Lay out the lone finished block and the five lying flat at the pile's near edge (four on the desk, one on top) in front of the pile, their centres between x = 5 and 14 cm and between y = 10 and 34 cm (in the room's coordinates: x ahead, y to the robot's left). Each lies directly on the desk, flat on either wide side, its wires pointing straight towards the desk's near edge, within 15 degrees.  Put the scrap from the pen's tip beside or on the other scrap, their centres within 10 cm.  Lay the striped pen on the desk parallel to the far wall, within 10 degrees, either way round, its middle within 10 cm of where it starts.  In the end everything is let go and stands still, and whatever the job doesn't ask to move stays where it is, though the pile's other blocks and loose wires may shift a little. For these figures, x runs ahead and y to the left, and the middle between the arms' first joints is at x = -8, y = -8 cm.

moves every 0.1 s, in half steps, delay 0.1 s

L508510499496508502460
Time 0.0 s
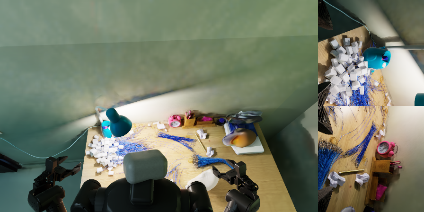C556 R598794347466558574592503540093e566775237 L379796348531559575593500462092e411775238

L516518495489516504460
L520524493486520505460
L514516495492512504462e464474485
L511518496492512504477e465472484
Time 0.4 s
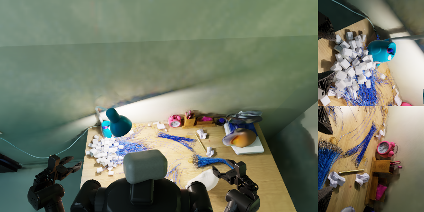C556 R598794347466558574592503540093e566775237 L382799348536564568588500453047e406772237

L514524491488518506486
L520526493488520506495
L514520495492514504500
L514520495494514505500
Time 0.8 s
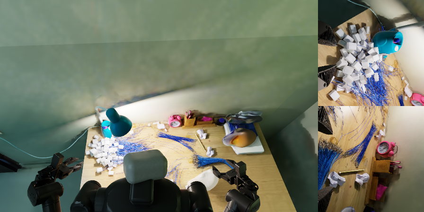C556 R598794347466558574592503540093e566775237 L385803347541570559582500443034e399768236

L515524494491516508500
L519526492488518509500
L515518494491514506500
L514520495492514504500
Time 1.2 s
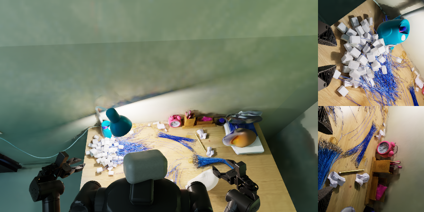C556 R598794347466558574592503540093e566775237 L388807346543575550576500435034e395765237

L516524495492516507500
L518528493491518508500
L515522494492514507500
L515522494492514507500
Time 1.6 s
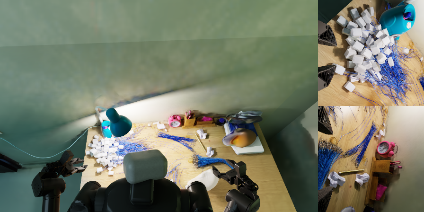C556 R598794347466558574592503540093e566775237 L391811345544579543569501428034e391763238

L518524493492516507500
L518526493491518508500
L513524492492514507500
L515524494492514507500
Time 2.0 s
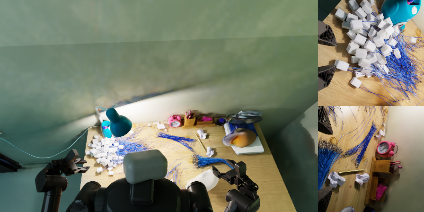C556 R598794347466558574592503540093e566775237 L394816344543584533560500420034e386760240

L515526494494516508500
L516526495494516508500
L515526494494514508500
L514524495494514508500
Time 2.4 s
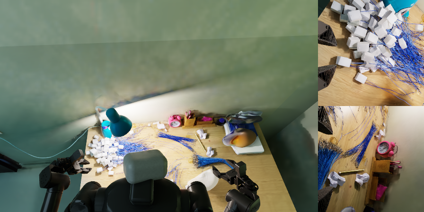C556 R598794347466558574592503540093e566775237 L397820343541587525552500415034e382758243

L512522494495512506500
L511520496495512506500
L511518496495510506500
L510516497498510506500
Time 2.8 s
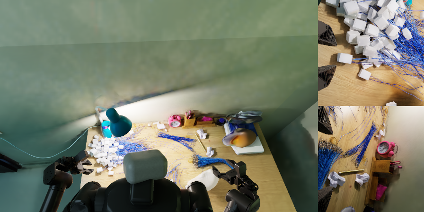C556 R598794347466558574592503540093e566775237 L399824342539590519545500411034e379757245

L508512499499508504500
L507510498498506503500
L504510498498504503500
L504510498499504504500
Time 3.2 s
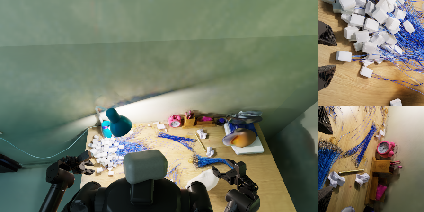C556 R598794347466558574592503540093e566775237 L400826342537591516541500409034e377756247

L504510498499506504500
L507508498498506503500
L506508499
L503508500499504502500
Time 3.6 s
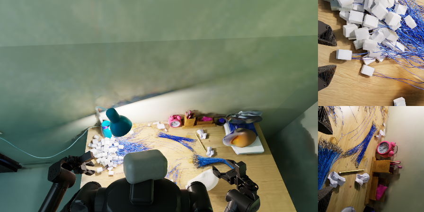C556 R598794347466558574592503540093e566775237 L401828341536592514537500407034e376755248

L503508500500504503500
L502508501499504504500
L504506498498504503500e490492510
L504506501499504502500
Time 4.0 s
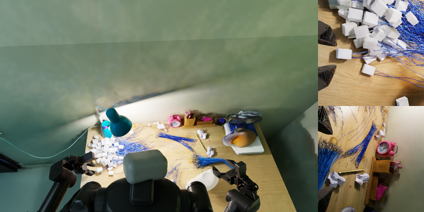C556 R598794347466558574592503540093e566775237 L401829341534593513535500406034e375755249

L506506499499504502500
L505508496499504502500
L503506500500504503500
L503508500500506503500
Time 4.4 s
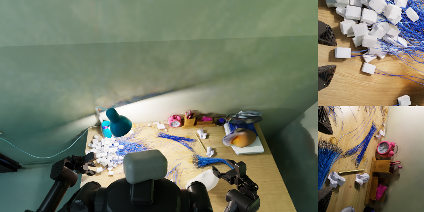C556 R598794347466558574592503540093e566775237 L402831341533594511533500405034e374754250

L503506500
hold
hold
hold
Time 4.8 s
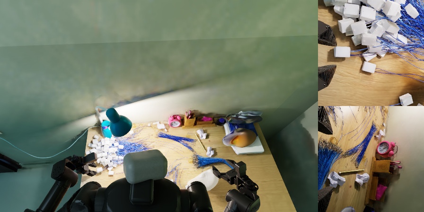C556 R598794347466558574592503540093e566775237 L403831341533594511531500405034e374754251

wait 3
L502512504
L504522508
L507528508497502500500
L507526508
L506526505500502500500
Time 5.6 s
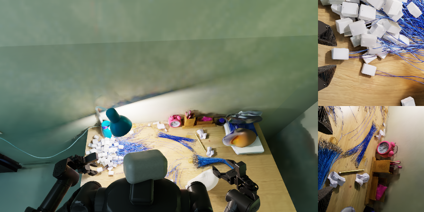C556 R598794347466558574592503540093e566775237 L403835342533594510530500405034e373755253

L508524503
L506522502
L506514502
L504514501
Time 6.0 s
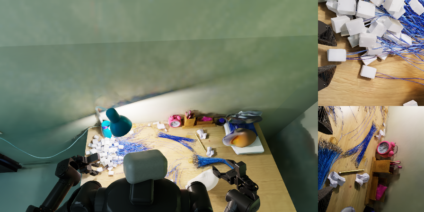C556 R598794347466558574592503540093e566775237 L405840343533594510529500404034e374756255

L506516502
L506512499
L506508499
L504508501
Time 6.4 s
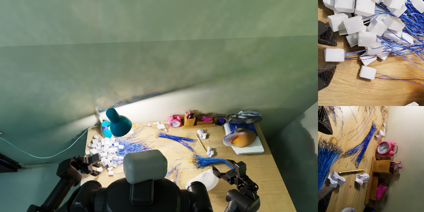C556 R598794347466558574592503540093e566775237 L405842344533594510529500404034e374757256

L503506500500500500466
L503504500500500500466
L500502500500500500475
L501500498500500500477
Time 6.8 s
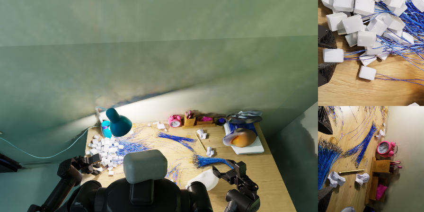C556 R598794347466558574592503540093e566775237 L406843344532594510529500404024e374757256

L501500498500500500477
L500500500500500500477
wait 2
L501488498
L501476496
L501478498
L501478498
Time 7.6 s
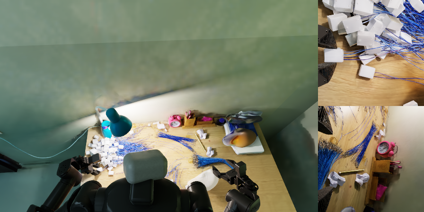C556 R598794347466558574592503540093e566775237 L406840343532594510529500404024e374756255

L501474498
L500478500
L500490500
hold
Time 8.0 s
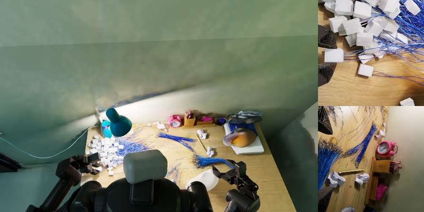C556 R598794347466558574592503540093e566775237 L406837343532594510529500404024e373755255

hold
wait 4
L496500492500516500490
L489500484500532500490
L480502480499538502490
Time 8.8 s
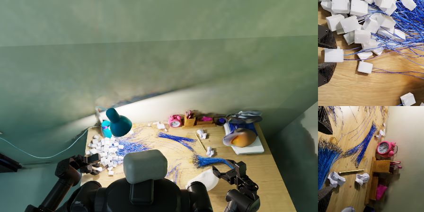C556 R598794347466558574592503540093e566775237 L406836341534594507518500402024e372753255

L478502479499536502490
L480502480499536502490
L480504480499538502490
L480504480500538500490
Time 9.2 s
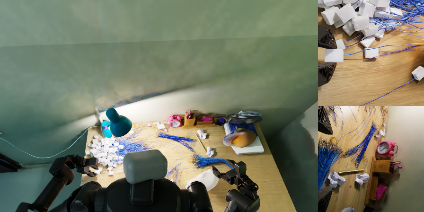C556 R598794347466558574592503540093e566775237 L403836337534594497490500401024e367748259

L480504480500536500490
L480504480499536502490
L483504480499538502490
L484506478499538502490
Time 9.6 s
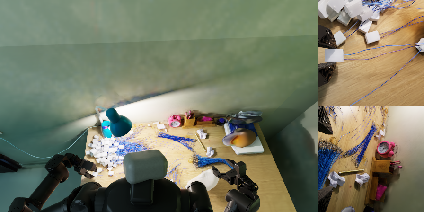C556 R598794347466558574592503540093e566775237 L400837333532594488463500407024e364743264

L482506481499538502490
L482506481499538502490
L482506481500538500490
L483506480500538500490
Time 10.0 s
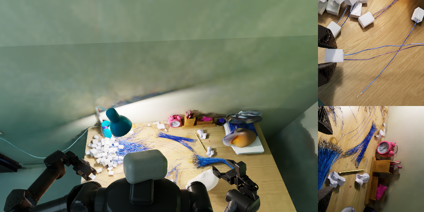C556 R598794347466558574592503540093e566775237 L398837330528594480442500418024e361738270

L482506481499538502490
L483506482499538502490
L482506481499538502490
L483506480500538500490
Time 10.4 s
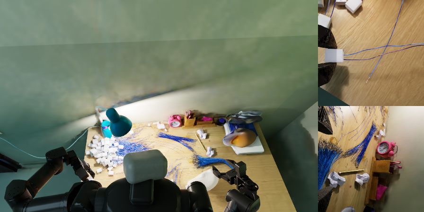C556 R598794347466558574592503540093e566775237 L395838325520594472420500440024e359734279

L484506481500538500490
L485506484500538500490
L488508483500538500490
L489508484501536498490
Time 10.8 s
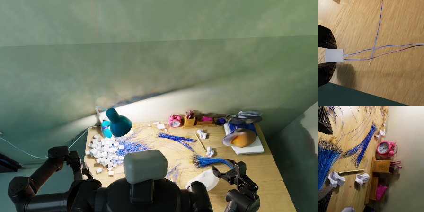C556 R598794347466558574592503540093e566775237 L391839321511594467406499465024e360737282

L489508484501536498490
L489508484500538500490
L491508486500538500490
L496518492501522498490
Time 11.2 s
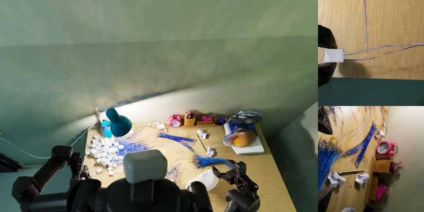C556 R598794347466558574592503540093e566775237 L389841318503594466401499489024e362741283

L500526497500508500490
L501518498
L501514498
L498518499
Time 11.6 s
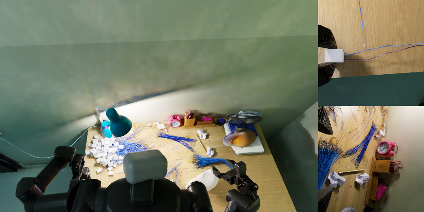C556 R598794347466558574592503540093e566775237 L388844317501594466400499496024e363745284

L503518500e501500508
L503512500e497494510
L496504499500502500514
L500502500500500500511
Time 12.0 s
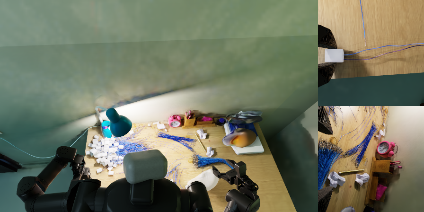C556 R598794347466558574592503540093e566775237 L388847317501594466400500496024e364745285

L500502500500500500509
hold
hold
hold
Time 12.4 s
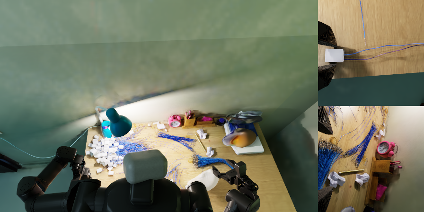C556 R598794347466558574592503540093e566775237 L388847317501594466400500496033e363745285

hold
L500488500
L500476500
L497478500
L497478500500488500500
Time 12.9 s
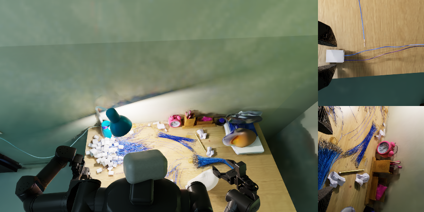C556 R598794347466558574592503540093e566775237 L388844317501594466400500496033e362741285

L500474500500474500500
L496470499500468503500
L495472496499466502500
L494484495499482502500
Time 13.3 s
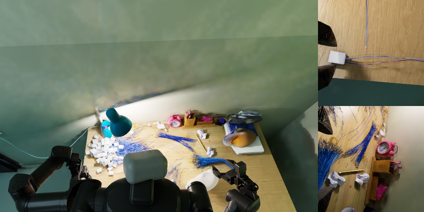C556 R598794347466558574592503540093e566775237 L389840318509594467403501476033e359733284

L490494493e496466512
L501500496e500486507
hold
hold
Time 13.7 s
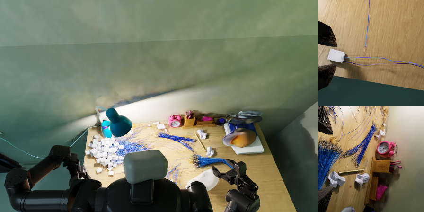C556 R598794347466558574592503540093e566775237 L388838317510594467404500472033e358726286

hold
hold
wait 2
L504496508500484500500
L510494517500468500500
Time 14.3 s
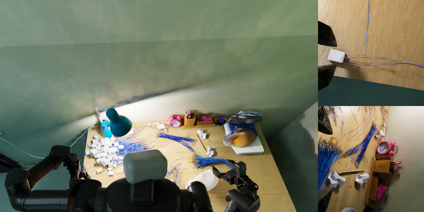C556 R598794347466558574592503540093e566775237 L389838318512594468406501467033e358723287

L505492514499462502500
L504494511497462500500
L501496508496464502500
L506498512499464502500
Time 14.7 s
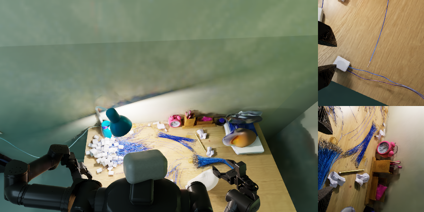C556 R598794347466558574592503540093e566775237 L391837322520594472418501442033e358713292

L506496515499464502500
L508494513499462502500
L508496516500462500500
L509496514498464499500
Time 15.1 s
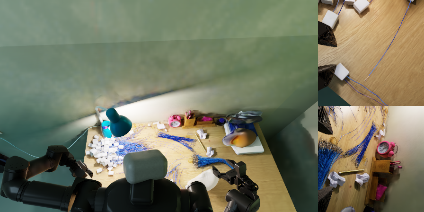C556 R598794347466558574592503540093e566775237 L393836326526594478435500424033e359707293

L508498516498462499500
L510498517499462502500
L508500516499462502500
L512498517500462500500
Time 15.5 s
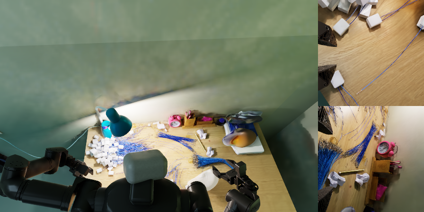C556 R598794347466558574592503540093e566775237 L395835330532594487461500408033e359703294

L510500517500462500500
L510500517500464500500
L506500509500478500500
L507500508500482500500
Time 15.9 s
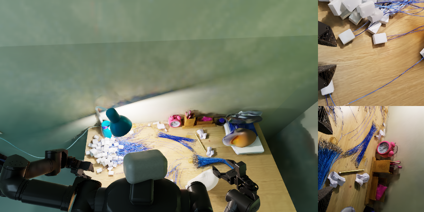C556 R598794347466558574592503540093e566775237 L397836333534594494484500401033e359702293

L506500512500476500500
L506500512500476500500
L506500512500478500500
L507500510500478500500
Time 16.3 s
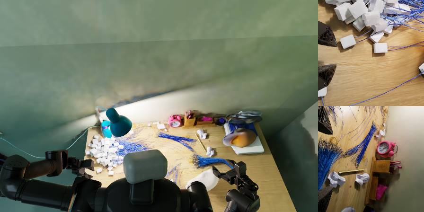C556 R598794347466558574592503540093e566775237 L398836336534594500501500400033e359701293

L507500510500480500500
L507502508500484500500
L506502509501484498500
L507502508501484498500
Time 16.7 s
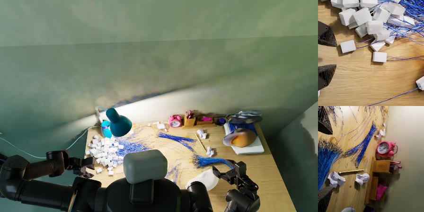C556 R598794347466558574592503540093e566775237 L399836338534594505514500401033e359701292

L505502506500486500500
L506500505498488499500
L507500508501488498500
L504500511501488498500
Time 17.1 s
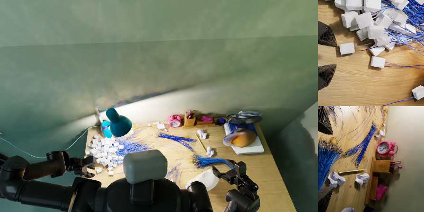C556 R598794347466558574592503540093e566775237 L399836339533594508523500403033e359702292

L505502506500488500500
L504502508500488500500
L508500509501488498500
L506500509501486498500
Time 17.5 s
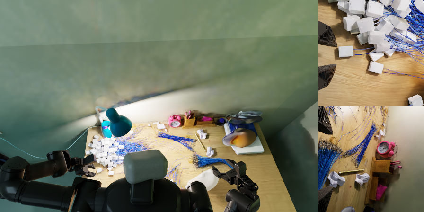C556 R598794347466558574592503540093e566775237 L400837340532594511531500405033e359702291

L507500508500486500500
L505502506500488500500
L507500508501494498500
L502498504
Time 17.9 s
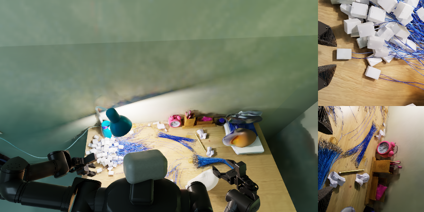C556 R598794347466558574592503540093e566775237 L401837341532594513538500408033e359703291

hold
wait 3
L505512504
L506524505
L509528504
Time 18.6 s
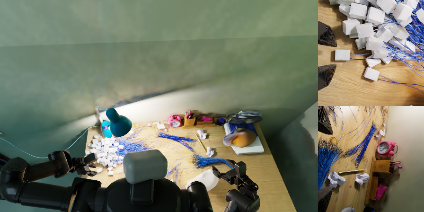C556 R598794347466558574592503540093e566775237 L402839342532594513538500408033e358706291

L508522503500498500500
L508522503
L506526505
L505520504
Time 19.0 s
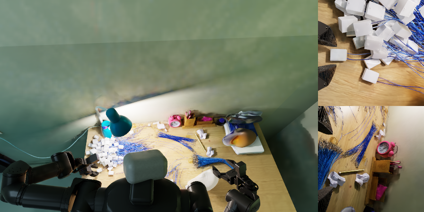C556 R598794347466558574592503540093e566775237 L403844343531594514539500408033e358712289

L505516504
L504516505
L504514501
L503510502
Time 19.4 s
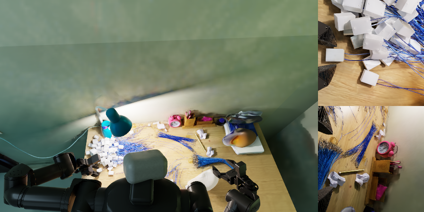C556 R598794347466558574592503540093e566775237 L404846343532594514539500408033e358717288

L499506502499500502467
L500504500500500500467
L499500502500500500476
L498500499500500500477
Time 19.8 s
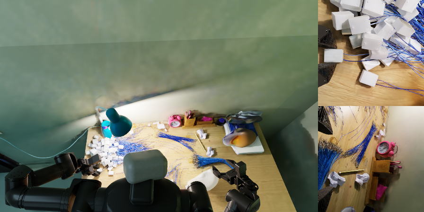C556 R598794347466558574592503540093e566775237 L405847344532594514539500408024e358719288

L497502498499500502477
L498502499500500500477
hold
hold
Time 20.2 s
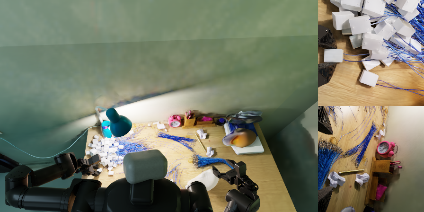C556 R598794347466558574592503540093e566775237 L405847344532594514539500408024e358719288

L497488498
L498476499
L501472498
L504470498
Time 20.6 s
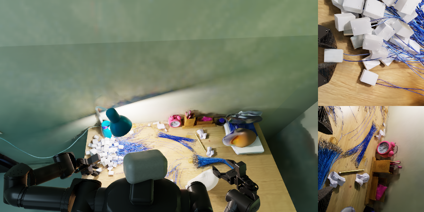C556 R598794347466558574592503540093e566775237 L404844343532594513539500408024e358714289

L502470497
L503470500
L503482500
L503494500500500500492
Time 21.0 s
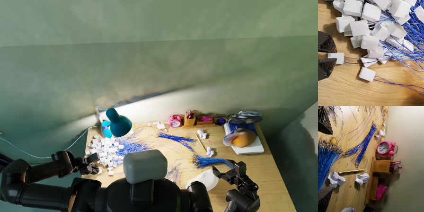C556 R598794347466558574592503540093e566775237 L404839343531594513539500408004e358709290

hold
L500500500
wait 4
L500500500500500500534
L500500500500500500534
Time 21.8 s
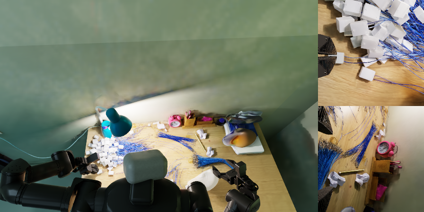C556 R598794347466558574592503540093e566775237 L404839343531594513539500408005e358708290

L500500500500500500528
L500500500500500500511
hold
hold
